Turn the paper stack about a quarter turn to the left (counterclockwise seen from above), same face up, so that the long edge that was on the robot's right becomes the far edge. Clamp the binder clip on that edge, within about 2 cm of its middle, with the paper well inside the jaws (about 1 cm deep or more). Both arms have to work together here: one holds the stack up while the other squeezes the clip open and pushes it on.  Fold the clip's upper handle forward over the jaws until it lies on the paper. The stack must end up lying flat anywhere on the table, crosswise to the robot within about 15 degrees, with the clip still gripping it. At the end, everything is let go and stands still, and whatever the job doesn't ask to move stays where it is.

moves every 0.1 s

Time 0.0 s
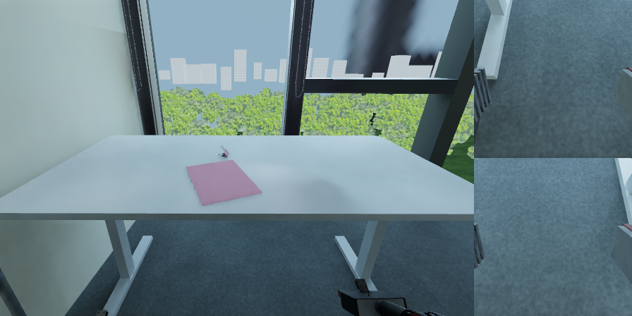C523 R596679381498567574600501503070e604641256 L402690364498566575600500502071e399643237 E500523

R494499501500498500500e500500502 B500500501
R481498504499494500500e501498508 L498499501
R461494507498487501500e502496516 L498499501
R443489508497480501500e503494523
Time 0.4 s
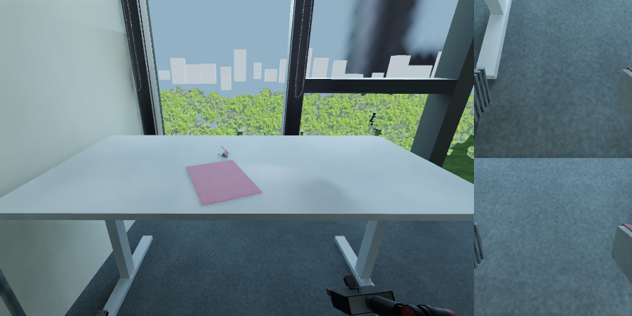C523 R583676383486568572598502518070e604639260 L402690364498566575600500502071e399643237 E500523

R431486506497475501500e503491529 L498499500
R425483500498470500500e504489532 L498499500
R424481492498467499500e505486535
R429480485498466498500e506483537
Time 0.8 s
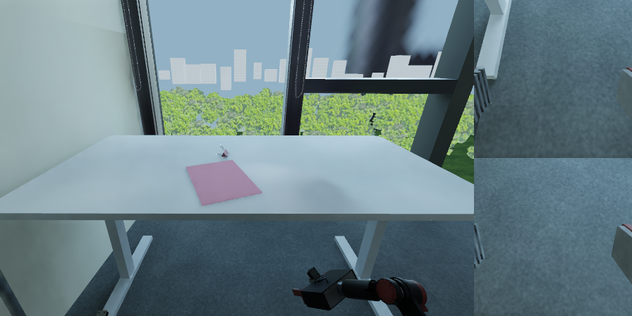C523 R551669380456571555580502560070e606634274 L402690364498566575600500502071e399643237 E500523

R437480478498465497500e506480537
R449481474498466496500e506478536
R460482473499468496500e506477533
R472483474500471497500e507477529
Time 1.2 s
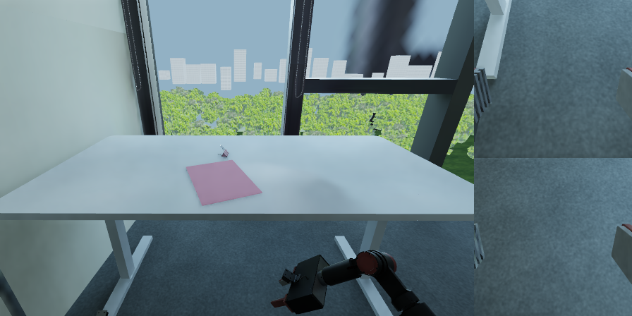C523 R531663369441575530545500589070e608627287 L402690364498566575600500502071e399643237 E500523

R482484476500474498500e506479525
R490486481499480498500e504481520
R494489486499486499500e503486515
R498494493500492499500e502491508
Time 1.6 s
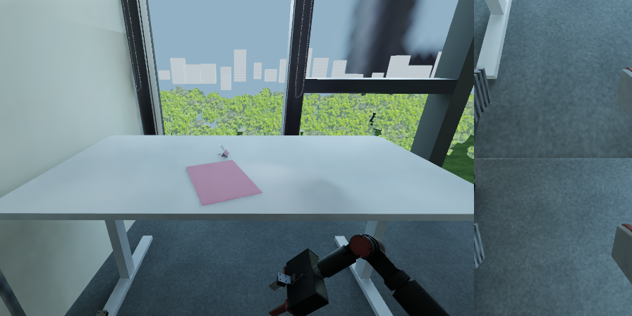C523 R525657359436576509514500599070e610619295 L402690364498566575600500502071e399643237 E500523

R500498499e501497503
R501500502
R501500502
hold
R501500502
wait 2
L503493498500501498500
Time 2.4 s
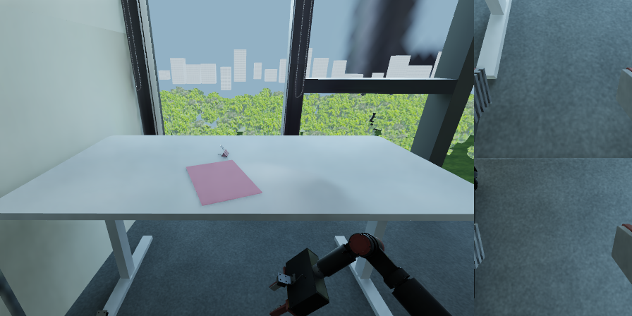C523 R526657359436577508512500599070e610618296 L402690364499566575600500502071e399643237 E500523

L507487497499502497500
L513474494498504494500
L518463491497505492500
L522456489497506490500
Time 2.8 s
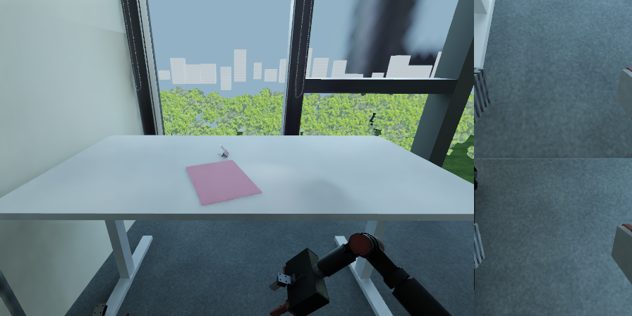C523 R526657359436577508512500599070e610618296 L407680361507568573600492498071e394642237 E500523

L524453489497507489500
L524451489497507489500
L524451489497507489500
L524450489497507489500
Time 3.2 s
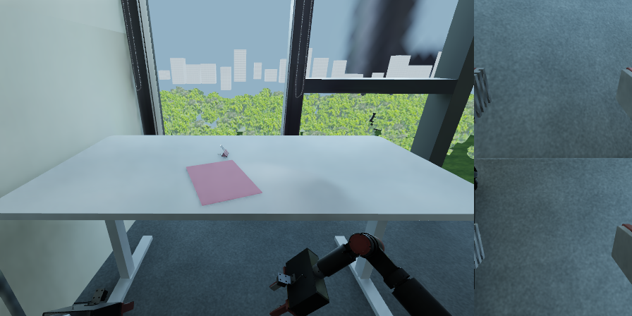C523 R526657359436577508512500599070e610618296 L419657356528568567595473487071e386640244 E500523

L524450489497507489500
L522454490497507490500
L520457490498506491500
L514469493499504493500
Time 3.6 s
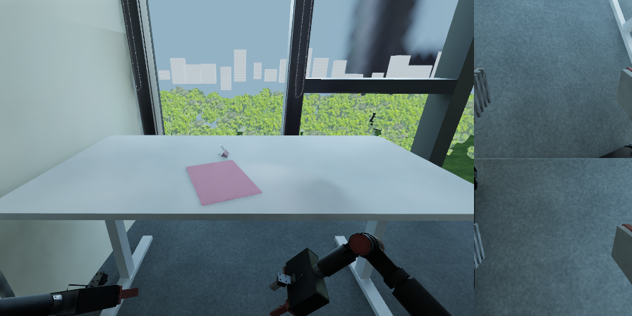C523 R526657359436577508512500599070e610618296 L427640352543566562590460481071e382637254 E500523

L509480496499503496500
L504491498
L501497500
hold
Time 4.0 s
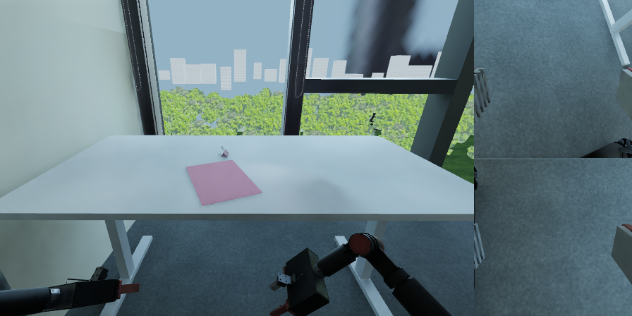C523 R526657359436577508512500599070e610618296 L429635351547565560588456479071e381636257 E500523

hold
R500493500e500493500 L500493500e501493500
R500486500e500486500 L500486500e501486500
R500482500e500482500 L500482500e500482500
R500482500e500482500 L500482500e500482500
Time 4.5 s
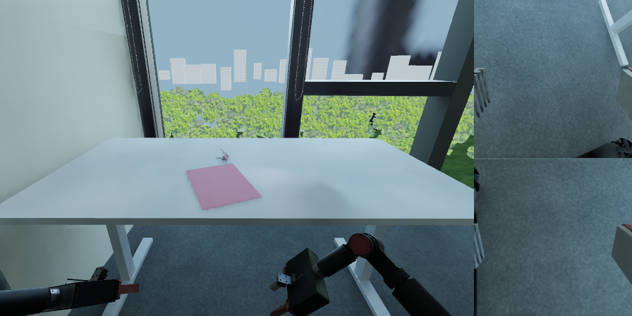C523 R526657359437577508513500599070e610618296 L429635351547565560588457479071e381636257 E500523

R500481500e500482500 L500482500e500482500
R500481500e500482500 L500481500e500482500
R500482500e500482500 L500481500e500482500
R500482500e500482500 L501482500e500482499
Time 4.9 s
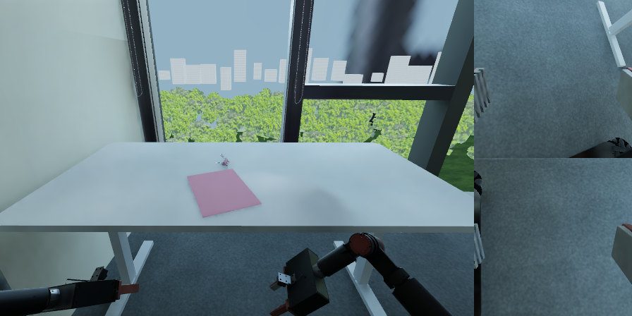C523 R526657359436577508513500599070e610618296 L429635351546565560588457479071e381636257 E500523

R500482500e500482500 L500482500e500482499
R500482500e500482500 L500482500e500482499
R499482500e500482500 L500482500e500482499
R500482500e500482500 L500482500e500482499
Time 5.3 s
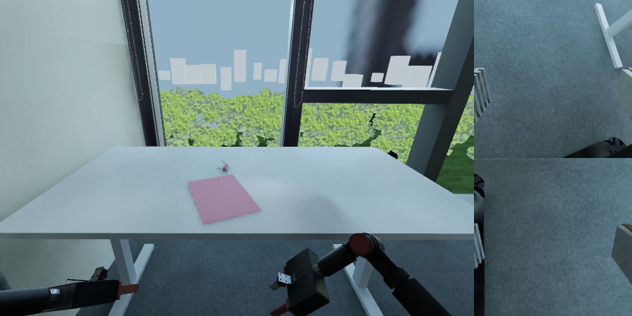C523 R526657359436577508513500599070e610618296 L429635351546565560588457479071e381636257 E500523

R500482500e500482500 L500482500e500482499
R500482500e500482500 L500482500e500482500
R500482500e500482500 L500482500e500483500
R500482500e500482500 L500482500e500483500
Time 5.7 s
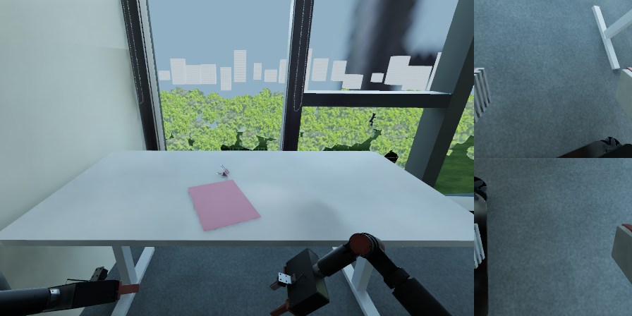C523 R526657359436577508513500599070e610618296 L429635351546565560588457479071e381636257 E500523

R500482500e500482500 L500482500e500482500
R500482500e500482500 L500482500e499482499
R500481500e500482500 L500482500e500482499
R500481500e501482500 L500482500e500482500
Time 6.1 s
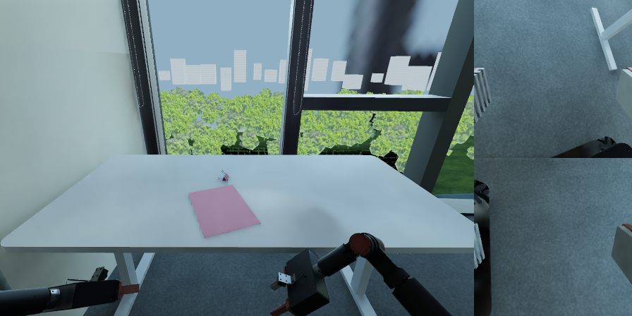C523 R526657359436577508513500599070e610618296 L429635351547565560588457479071e381636257 E500523

R500482500e501482500 L500482500e500482500
R500482500e500482500 L500481500e500482500
R500482500e500482499 L500481500e500482500
R500482500e500482500 L500482500e500482499
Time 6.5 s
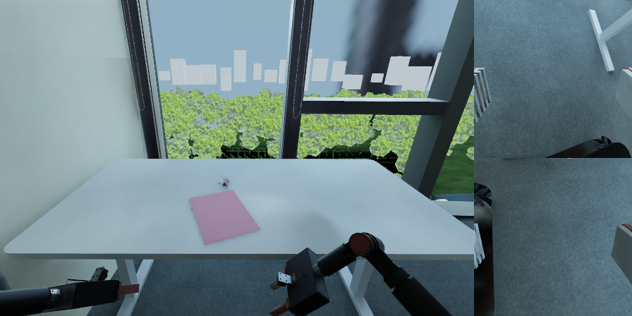C523 R526657359436577508513500599070e610618296 L429635351547565560588457479071e381636257 E500523

R500482500e500482500 L499482500e500482499
R500482500e500482500 L499482500e500482499
R500482499e500483500 L500482500e500482500
R500482500e501482500 L500482500e500482500
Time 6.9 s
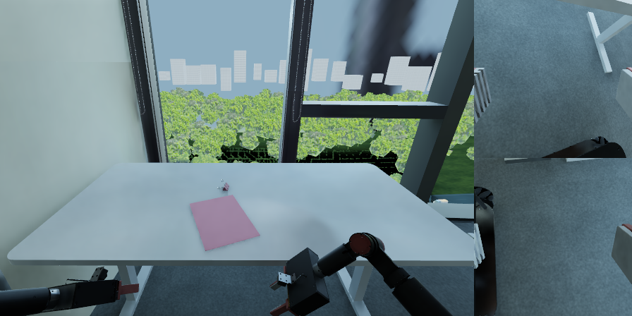C523 R526657359437577508513500599070e610618296 L429635351546565560588457479071e381636257 E500523

R500482500e500482500 L500482500e500482500
R500481500e500482500 L500482500e500482500
R500482500e500482500 L500482500e500482500
R500482500e500482500 L500481501e500482500
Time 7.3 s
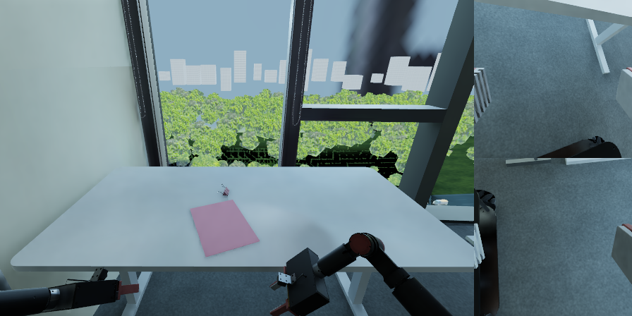C523 R526657359437577508513500599070e610618296 L429635351546565560588457479071e381636257 E500523

R500481500e500482500 L500481500e500482500
R500481500e500482500 L500482500e500482499
R500482500e501482500 L500482500e500482499
R500482500e501482500 L500482500e500482499
